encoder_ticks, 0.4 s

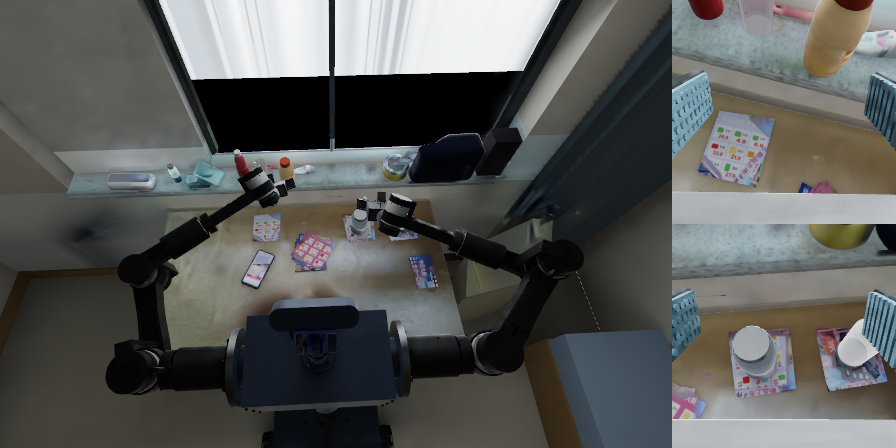R joints 7 50 -105 52 77 73, 572 -220 320, 72 -6 -69, -9 -100 0, 83. L joints -9 76 -70 121 -77 106, 652 154 318, 67 9 -74, 22 -97 8, 82. Camera -133 -28 1413, 49 -3 -87, -5 -100 1
2126,2615,858,2644,2926,2884,83,1944,2914,1252,3422,1174,3256,82

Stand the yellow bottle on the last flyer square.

2126,2615,858,2644,2926,2884,84,1952,2956,1327,3458,1271,3394,84
